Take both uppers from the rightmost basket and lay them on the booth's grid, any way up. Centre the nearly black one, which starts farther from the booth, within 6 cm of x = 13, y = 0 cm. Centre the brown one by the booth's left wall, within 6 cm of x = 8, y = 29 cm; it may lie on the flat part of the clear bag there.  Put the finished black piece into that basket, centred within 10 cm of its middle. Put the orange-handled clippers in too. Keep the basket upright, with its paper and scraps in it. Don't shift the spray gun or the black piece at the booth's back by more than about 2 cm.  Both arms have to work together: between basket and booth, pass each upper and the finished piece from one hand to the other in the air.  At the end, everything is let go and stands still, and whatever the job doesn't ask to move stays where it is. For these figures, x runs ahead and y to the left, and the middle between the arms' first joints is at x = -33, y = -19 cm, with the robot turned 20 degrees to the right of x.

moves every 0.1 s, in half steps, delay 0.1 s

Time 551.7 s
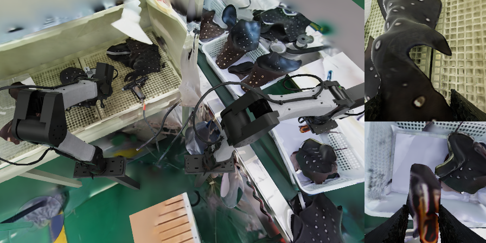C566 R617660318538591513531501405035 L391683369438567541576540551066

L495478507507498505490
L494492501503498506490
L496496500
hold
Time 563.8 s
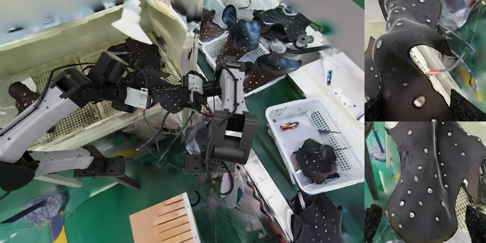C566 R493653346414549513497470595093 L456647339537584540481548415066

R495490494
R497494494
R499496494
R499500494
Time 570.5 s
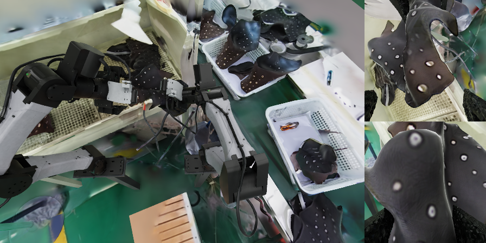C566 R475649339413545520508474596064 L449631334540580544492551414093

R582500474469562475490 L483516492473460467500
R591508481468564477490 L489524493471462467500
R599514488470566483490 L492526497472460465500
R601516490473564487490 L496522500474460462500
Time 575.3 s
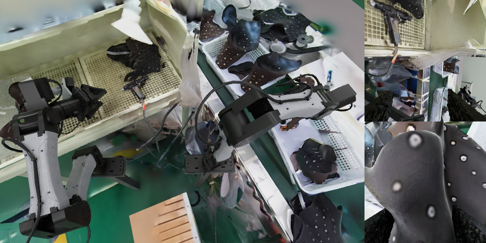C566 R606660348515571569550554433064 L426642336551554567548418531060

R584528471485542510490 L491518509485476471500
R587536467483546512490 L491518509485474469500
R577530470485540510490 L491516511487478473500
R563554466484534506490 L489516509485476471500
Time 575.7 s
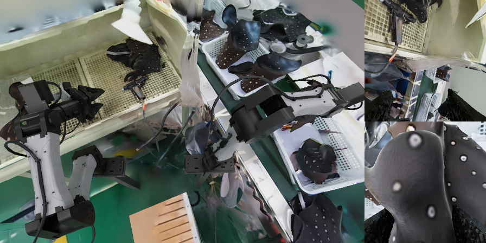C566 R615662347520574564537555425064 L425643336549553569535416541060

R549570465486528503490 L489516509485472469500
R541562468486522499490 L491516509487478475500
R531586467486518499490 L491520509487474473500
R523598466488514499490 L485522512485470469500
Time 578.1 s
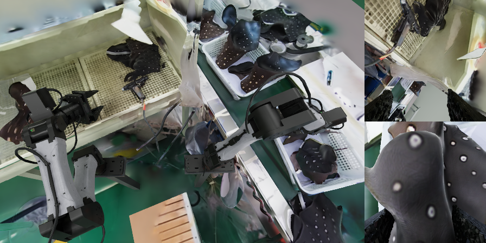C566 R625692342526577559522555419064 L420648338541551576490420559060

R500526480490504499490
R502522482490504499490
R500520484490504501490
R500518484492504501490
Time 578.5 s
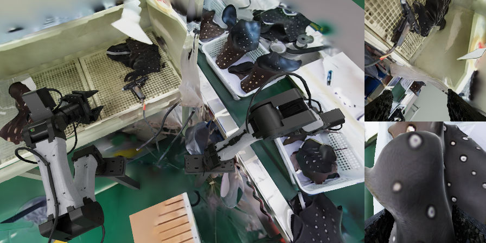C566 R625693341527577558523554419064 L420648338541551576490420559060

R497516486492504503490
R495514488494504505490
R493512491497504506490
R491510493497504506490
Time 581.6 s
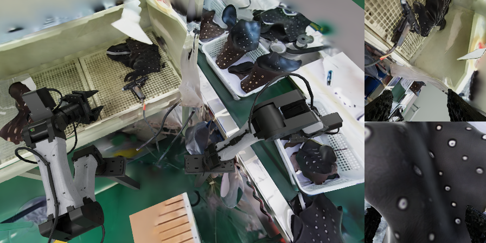C566 R623699336523583551514550414093 L420648338541551576490420559060

R518476518506492483500
R520476516506492483500
R513454505506492483500
R503432492507494485500
R491404473505496487500
R480382458505496491500
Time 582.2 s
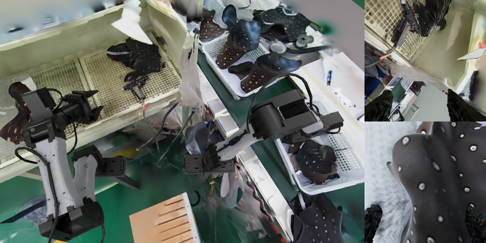C566 R623697337525581552518549415093 L420648338541551576490420559060

R479398454494508497500
R484422463484518502500
R491442473472526503500
R499450472466536503500
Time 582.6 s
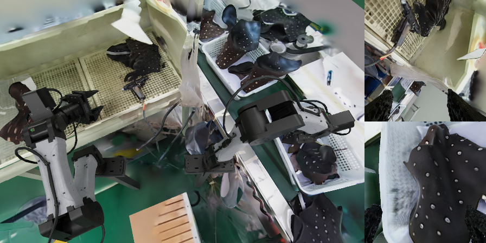C566 R621682330530581550517547413093 L420648338541551576490420559060

R503454470462542502500
R508456463460548500500
R512460461460550498500
R512464459457552496500
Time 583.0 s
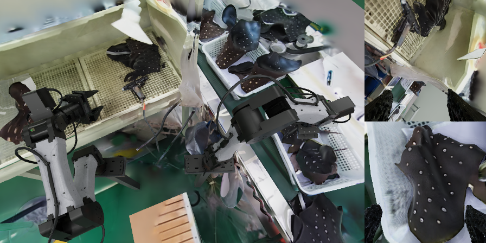C566 R621679329534589531504531405093 L420648338541551576490420559060

R514468460457552496500
R516476460457554496500
R518490462456554498500
R516506460454556501500
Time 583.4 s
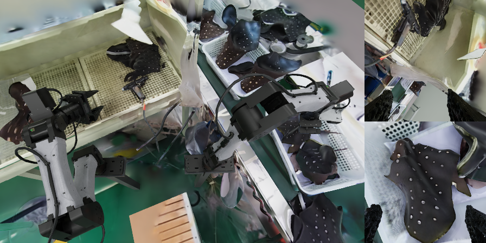C566 R622675328539591511489517402093 L420648338541551576490420559060

R514512460454554501500
R514508460454554499500
R516506464453554497500
R517506466451554497500
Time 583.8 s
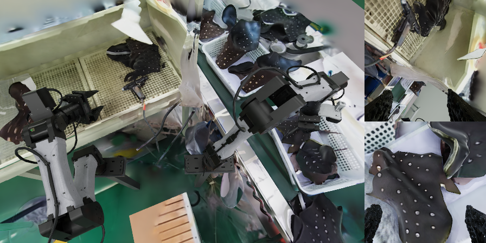C566 R625678327538591484467497406093 L420648338541551576490420559060

R513510467453550497500
R506508463456544498500
R500502462460538498500
R496494464466530497500
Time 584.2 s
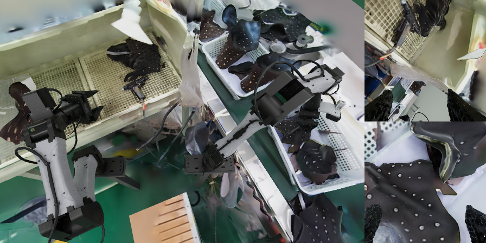C566 R629682327532587463449483415093 L420648338541551576490420559060

R497494468468526497500
R497496470468526499500
R501498474466526499500
R495498472468522501500
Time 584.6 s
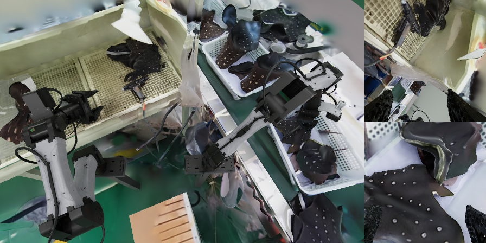C566 R631683327528583453440477423093 L420648338541551576490420559060

R489492471472516501500
R485486469476510500500
R489482473480506500500
R494484477482504500500
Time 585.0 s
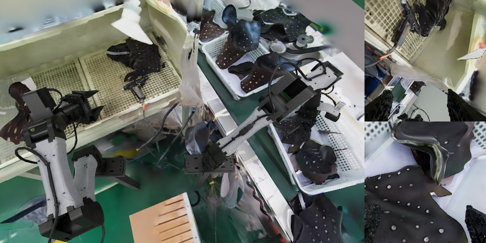C566 R631685326525581447436472428093 L420648338541551576490420559060

R494484479482504500500
R494488481484502502500
R492494485488502503500
R493498489492500503500
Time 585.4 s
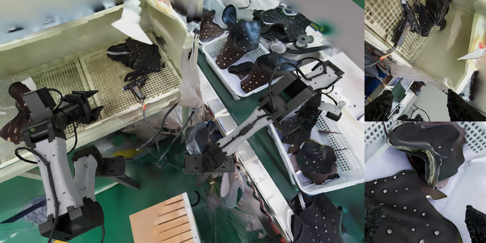C566 R631683324524578442434469431093 L420648338541551576490420559060

R497500494
hold
hold
hold
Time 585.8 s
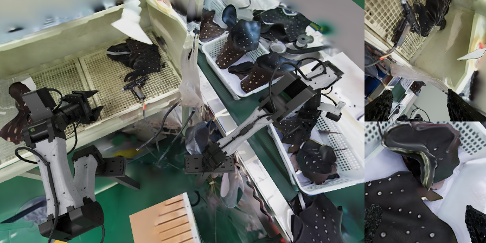C566 R630682323524576440434467432093 L420648338541551576490420559060

hold
R509512485498502504470
R517524470499504506470
R526534457497506508485
R533538446497506508500
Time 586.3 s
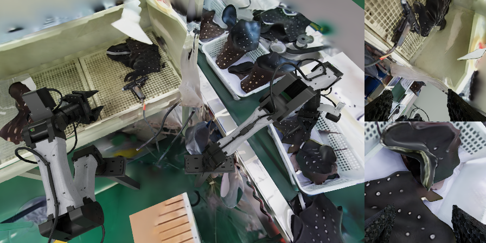C566 R630684322522576439434465433064 L420648338541551576490420559060

R533534448499506506500
R532530459
R531530469502498500500
R530534475
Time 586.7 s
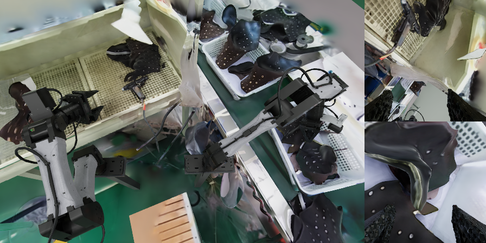C566 R633689313515575436433460437064 L420648338541551576490420559060

R525542471
R521546468
R520534476
R519522486
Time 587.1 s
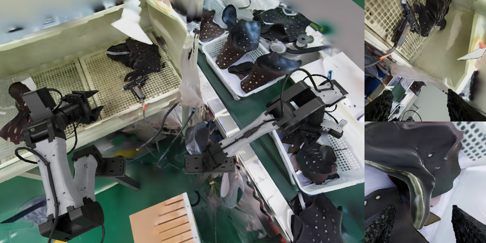C566 R634694309514576436434459437064 L420648338541551576490420559060

R519510494501498494500
R516510496
R512508495
R506506495
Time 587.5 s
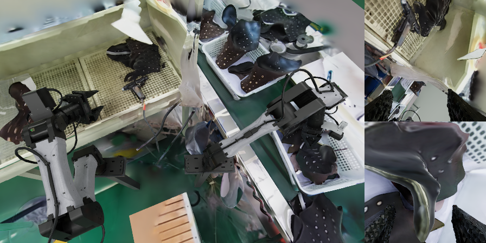C566 R636695309517576437434461436064 L420648338541551576490420559060

R502504496
hold
R498502500500500502460
R498502500500500502460
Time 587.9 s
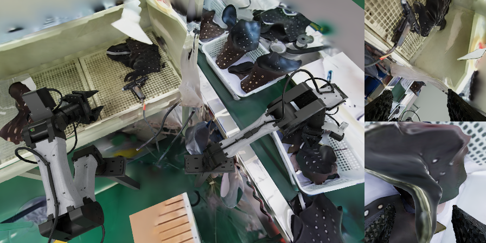C566 R637696308517576437434462436064 L420648338541551576490420559060

R498502500500500502460
R498500500500500502468
R498500500500500502471
R498500500500500502473
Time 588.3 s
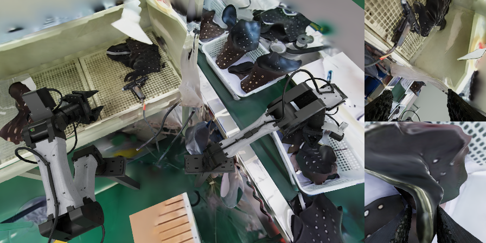C566 R637696308517576437434461436028 L420648338541551576490420559060

R498500500500500502473
R498500500500500502473
R499496506494506497490
R499490514487512493490
R498482518485514491490
R492472519487512489490
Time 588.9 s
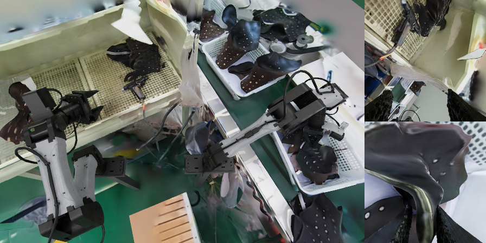C566 R638696309516574434432460438028 L420648338541551576490420559060

R483448516497504490490
R479426514505498491490
R481406508511492489490
R481382508515490486490
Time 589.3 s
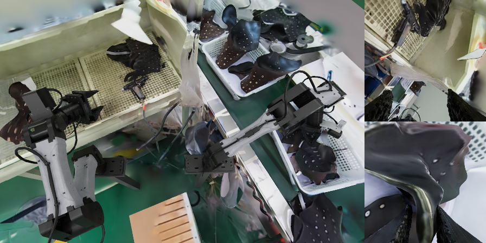C566 R636696310514572432431458441028 L420648338541551576490420559060

R487356509518488478490
R495346509517488472490
R492358505515490472490
R494372505513490473490
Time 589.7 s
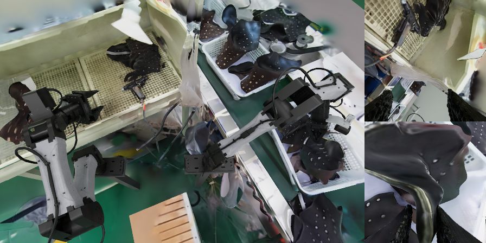C566 R633680309521574436432465436028 L420648338541551576490420559060

R494410505510492479490
R497438506507494485490
R501458508507496487490
R503462508505498487490
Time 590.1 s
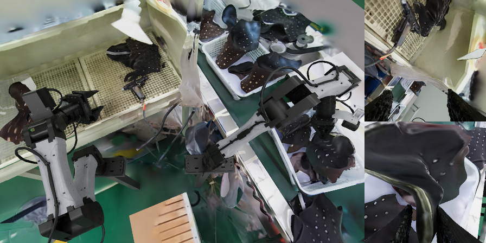C566 R632671309526575439432469433028 L420648338541551576490420559060

R503462508507498487490
R503462508507498487490
R503464508507498487490
R503468508505500487490
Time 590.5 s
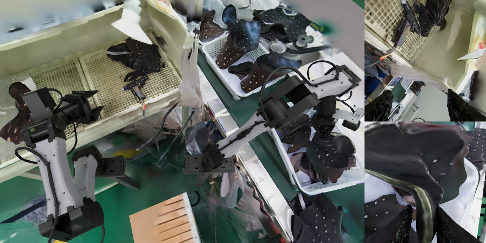C566 R632669309528575439432471433028 L420648338541551576490420559060

R503484508503500492490
R503498506
R502506504
R502506500
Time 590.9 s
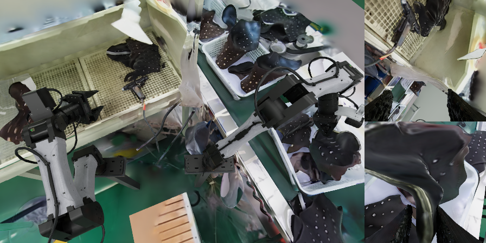C566 R632665310531575441431475432027 L420648338541551576490420559060

R500506500
R500506498
R500504498
hold
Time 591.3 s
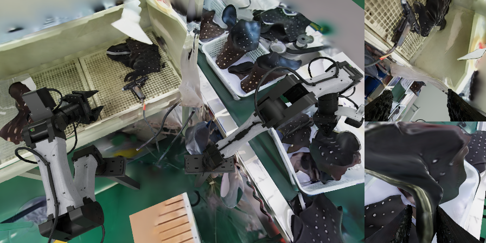C566 R633665310531575441431475432027 L420648338541551576490420559060

hold
hold
R479492514502488504490
R457482528505476508490
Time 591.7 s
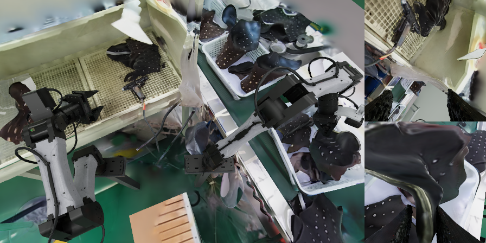C566 R633666310531575441431475432027 L420648338541551576490420559060

R436468541507462511490
R433448551513454509490
R450452541513462507490
R448462539513460509490
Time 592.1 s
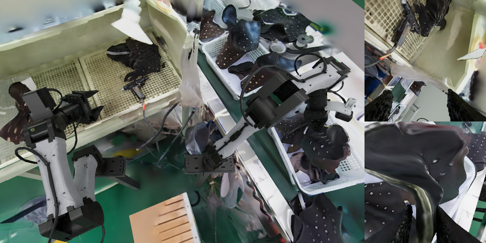C566 R622662315536577448443474422027 L420648338541551576490420559060

R442474538511458513490
R447484533509462513490
R444474538511458513490
R437472536513454513490
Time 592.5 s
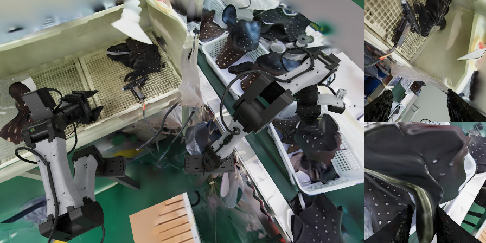C566 R614658319541580457459474413027 L420648338541551576490420559060

R449480529511462511490
R443478532513458511490
R437480534513454511490
R447488529511462511490
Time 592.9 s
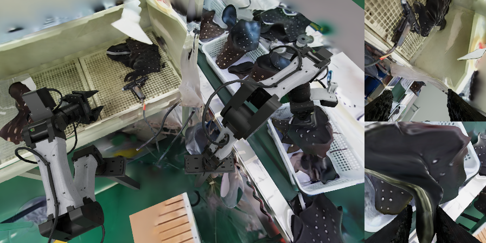C566 R606654322544583467474476406027 L420648338541551576490420559060

R441482532513458511490
R435484531513454511490
R414488529514444515490
R409482531518440514490
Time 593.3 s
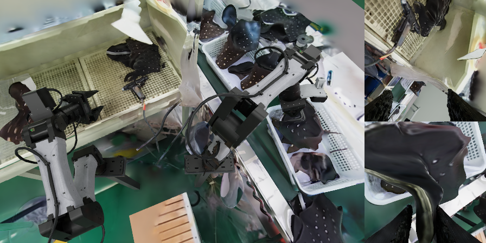C566 R595652326546587480495480402027 L420648338541551576490420559060

R406482528517440512490
R404488526516438515490
R400496520514438515490
R397498518512438515490
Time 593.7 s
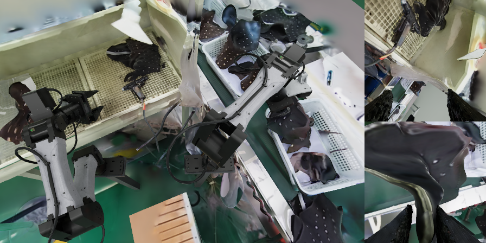C566 R581649328547589499522488403027 L420648338541551576490420559060

R425502516509452513490
R423502516509452513490
R419504514509450513490
R429504513507456511490
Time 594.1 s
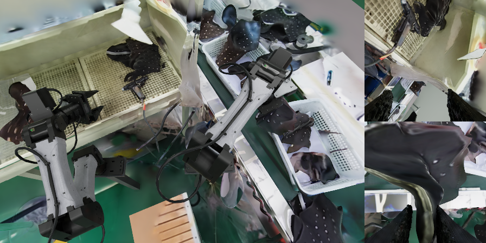C566 R571648329543589511540492409027 L420648338541551576490420559060

R421500510511454511490
R416502508511452511490
R425506510509458511490
R418502508509456509490
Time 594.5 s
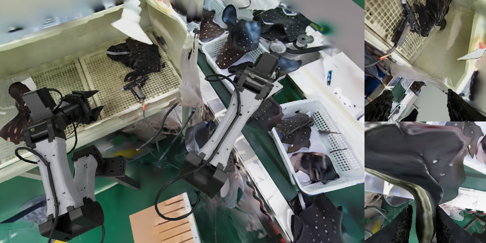C566 R559648329537590523560496420027 L420648338541551576490420559060

R414504509509454509490
R423506510509458509490
R420504504509460509490
R414504505509458509490
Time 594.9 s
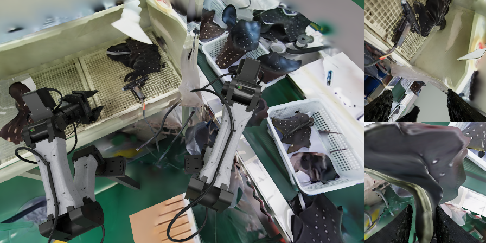C566 R548648329531589533575499434027 L420648338541551576490420559060

R422506506509462509490
R422506502509466507490
R422506500509470507490
R428504501507472505490
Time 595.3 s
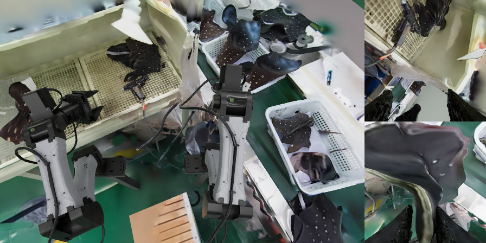C566 R537649329522588542587502450027 L420648338541551576490420559060

R430504499507478505490
R432504499508480503490
R434504501508480501490
R434504503508482501490
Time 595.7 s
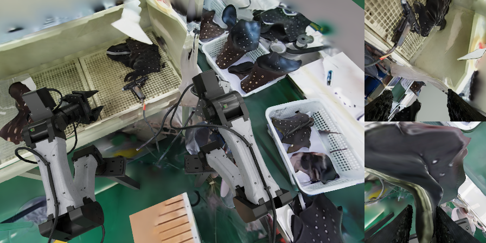C566 R521650328508587549597504476027 L420648338541551576490420559060

R434504507508484499490
R433506509506482497490
R427508513504482498490
R421504518506480499490
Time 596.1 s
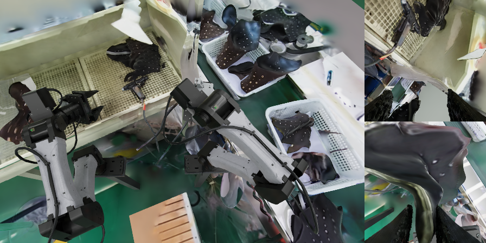C566 R509651328501586552600503492027 L420648338541551576490420559060

R416502521508478501490
R406500526510474503490
R402498528510472503490
R397496531508470503490
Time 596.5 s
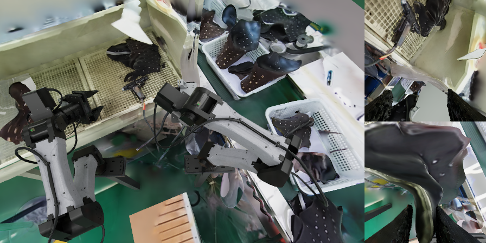C566 R498653329497585552600500505027 L420648338541551576490420559060

R393494533508466503490
R387488536508464503490
R381480536509462507490
R400474528507468511490
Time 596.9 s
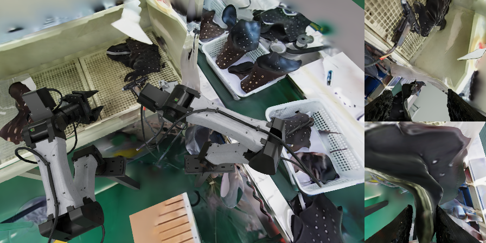C566 R486656332496586551598493518027 L420648338541551576490420559060

R400474528505468512490
R396478529503464508490
R381480534501460506490
R398482526501466508490
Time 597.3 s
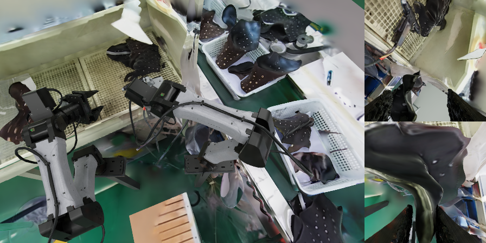C566 R475656336491585552595491530027 L420648338541551576490420559060

R399478530499468510490
R403476532499468510490
R399476534499468510490
R409480533499472510490
